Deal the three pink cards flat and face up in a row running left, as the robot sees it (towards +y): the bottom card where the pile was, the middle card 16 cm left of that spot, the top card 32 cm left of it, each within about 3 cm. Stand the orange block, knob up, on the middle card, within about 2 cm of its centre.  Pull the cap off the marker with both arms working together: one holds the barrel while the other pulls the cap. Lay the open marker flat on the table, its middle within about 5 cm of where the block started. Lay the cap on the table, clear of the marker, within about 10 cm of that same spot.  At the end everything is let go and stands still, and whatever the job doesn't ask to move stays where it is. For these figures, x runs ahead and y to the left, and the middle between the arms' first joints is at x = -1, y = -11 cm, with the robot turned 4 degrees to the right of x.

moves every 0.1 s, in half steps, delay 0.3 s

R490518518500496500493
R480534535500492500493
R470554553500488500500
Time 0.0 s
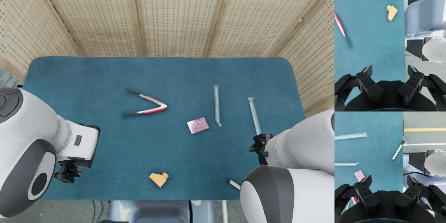C567 R567641269503600497495497400085e559555153 L444644276498600494490494401085e434554162

R464570563499486502500
R460576567497484503500
R459578569496484505500
R457576573496484505500
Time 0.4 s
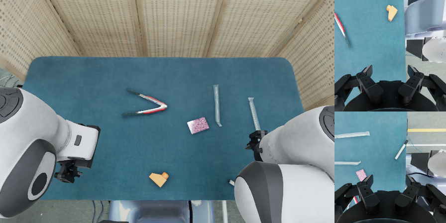C567 R566644273504600499497499400078e559553157 L444644276498600494490494401085e434554162

R456572575498484505500
R456572575498484504500
R456572575498484504500
R456572575498484504500
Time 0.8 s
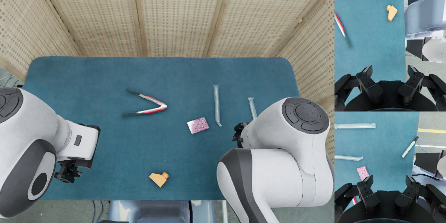C567 R561655282503600499504499400078e560549170 L444644276498600494490494401085e434554162

R456574575498484504500
R457574577498482504500
R458574576497482503500
R458576576497484503500
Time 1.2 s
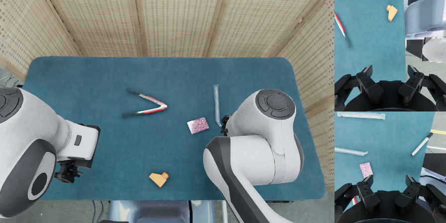C567 R555664291503600500512500401078e560547186 L444644276498600494490494401085e434554162

R459576578497484503500
R460578576499484502500
R462578577499482502500
R462578577499482502500
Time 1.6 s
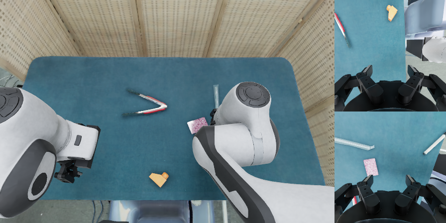C567 R550673301502600500519500402078e560548201 L444644276498600494490494401085e434554162

R462578577499482502500
R467582571500484500500
R474582560500486500500
R479576548500488500500
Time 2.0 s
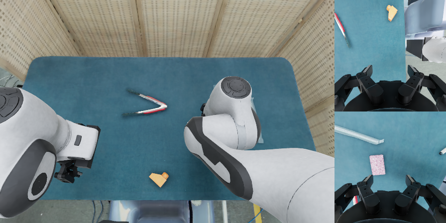C567 R544683310500600500525500403078e559552216 L444644276498600494490494401085e434554162

R483568538500490500500
R487548529501492498500
R491540520501494498500
R494534515
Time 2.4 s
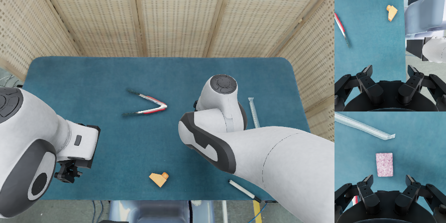C567 R541693318499600500530500405078e558557228 L444644276498600494490494401085e434554162

R498532510
R499532508
R499532508
R499530508
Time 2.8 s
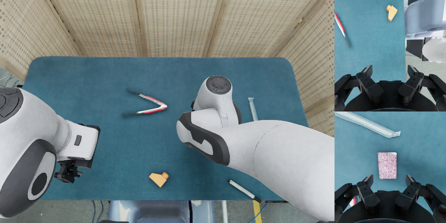C567 R539698320499600500532500405078e557560233 L444644276498600494490494401085e434554162

R501530507
R501528507
R501522507
R501516507
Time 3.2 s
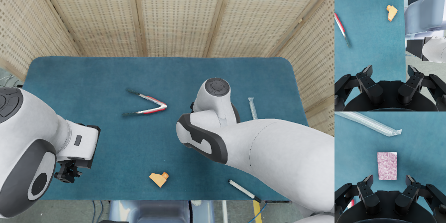C567 R539701320499600500532500405078e557561235 L444644276498600494490494401085e434554162

R501512507
R501510507
R501508507
R500508504
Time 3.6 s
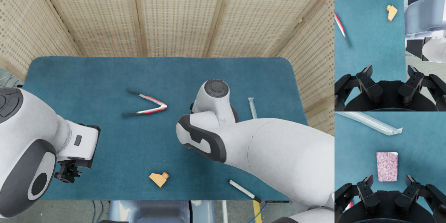C567 R539703320499600500533500405078e557562236 L444644276498600494490494401085e434554162

R499504502
hold
hold
hold
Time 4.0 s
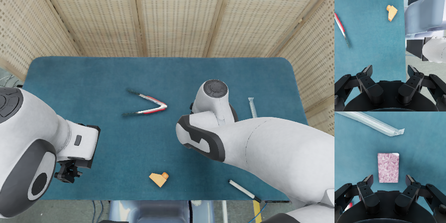C567 R539704321500600500534500406078e557563237 L444644276498600494490494401085e434554162

hold
R498514499
R497526501
R497528501
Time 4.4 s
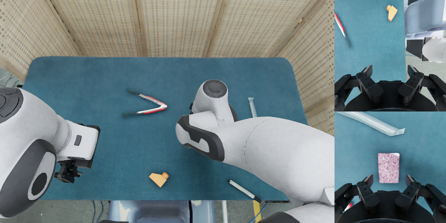C567 R539705321500600500533500406078e557563237 L444644276498600494490494401085e434554162

R497532501
R497530503
R496526505
R496524505
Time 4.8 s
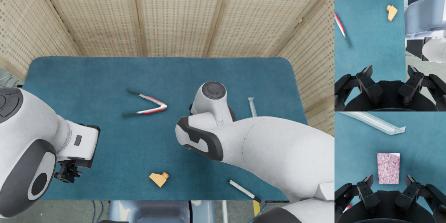C567 R539707321500600500533500406078e556564239 L444644276498600494490494401085e434554162

R496520505
R498520504
R498520504
R499516502
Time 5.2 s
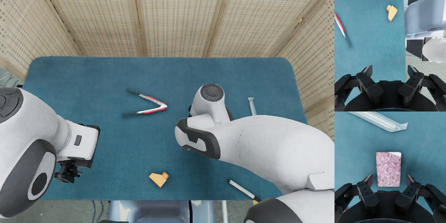C567 R538711321500600500533500406078e556566241 L444644276498600494490494401085e434554162

R499512502
R499506502
hold
hold
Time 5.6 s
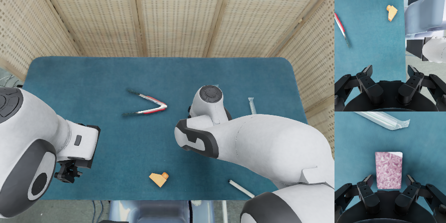C567 R538714321500600500533500406078e556568243 L444644276498600494490494401085e434554162

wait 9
R501490503
R500478504
R501478503
R501482498
R501484494
R502486490
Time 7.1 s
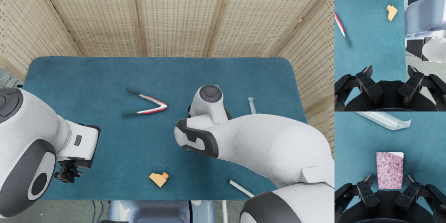C567 R538713322500600501533501406078e556568243 L444644276498600494490494401085e434554162

R502486490
R502486490
R502486490
R502488490
R501492492
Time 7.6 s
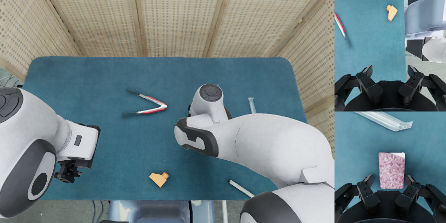C567 R538713323500600501533501406078e556568243 L444644276498600494490494401085e434554162

R500498491
R499502493
R498502495
R499502497
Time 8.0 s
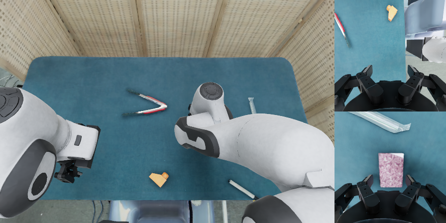C567 R538711322500600500533500406078e556567242 L444644276498600494490494401085e434554162

hold
hold
hold
hold
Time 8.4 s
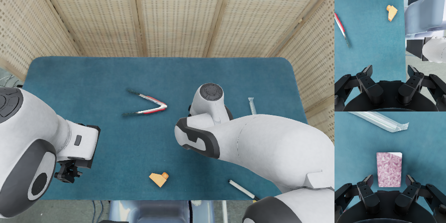C567 R538711321501600500533500406078e556567241 L444644276498600494490494401085e434554162

R499500502499500502466
R499500502499500502466
R499500502499500502470
R501500503500500500480
R501500503500498500490
hold
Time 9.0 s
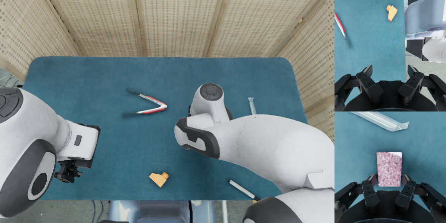C567 R538711321500600500533500406059e556566241 L444644276498600494490494401085e434554162

R500504500
R500504500
R500504500
R500504500
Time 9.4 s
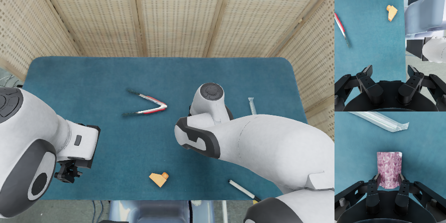C567 R538710321500600500533500406043e556566241 L444644276498600494490494401085e434554162

R500504500
R500504500
hold
hold
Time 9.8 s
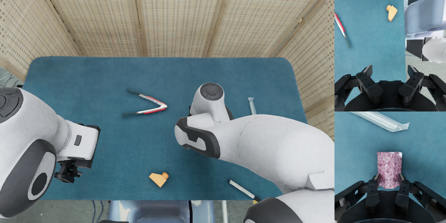C567 R538710321500600500534500406043e556566241 L444644276498600494490494401085e434554162

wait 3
R499488502 L508508508500500491489
R499472502 L515514515500498480489
R486456498498504514500 L527526527500498465492
R471442496495506526500 L536536538498498455500
R459434493495506537500 L541544542498498449500
R456432492494506543500 L544548545496498448500
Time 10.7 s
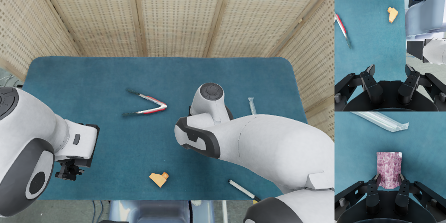C567 R538710321499600499533500406043e556566241 L445644277503600495491495401074e434554163

R454434491494508548500 L545550546496500448500
R453438488494508548500 L545548546498500449500
R451440487492508549500 L544546550498500449500
R448442488492506549500 L543542552498498449500
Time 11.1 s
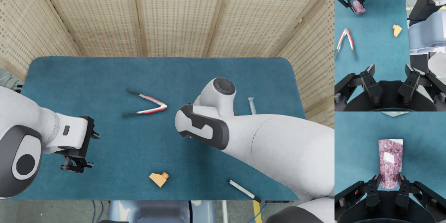C567 R531703320479598496529502404043e561564238 L451649282528596495493497400074e430551171

R448442490494506550500 L539542554498498449500
R447442492494508550500 L539544556500498450500
R449442493494508550500 L539546556500498450500
R449444493494508550500 L539546554499500452500
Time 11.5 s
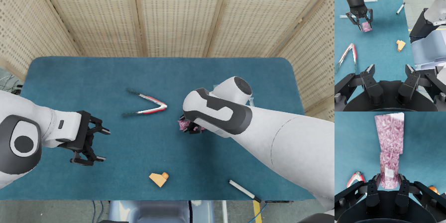C567 R523696318454588493523505403043e567562236 L458654287553584495494498400074e427549183

R448446495494508550500 L540544553497500451500
R447450496494508550500 L538542554498502449500
R445454496491508551500 L537544555498502449500
R445456496491508551500 L537546555498500449500
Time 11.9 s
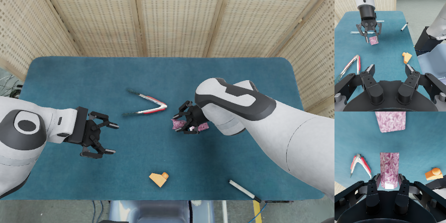C567 R514688316432573493517506402043e571562235 L464660294574567498497500400074e428547199

R447456496492508553500 L536550557500500450500
R446456498492508553500 L534552556500500450500
R448456499492508553500 L532552556501500448500
R448456499492508553500 L530552557501500448500
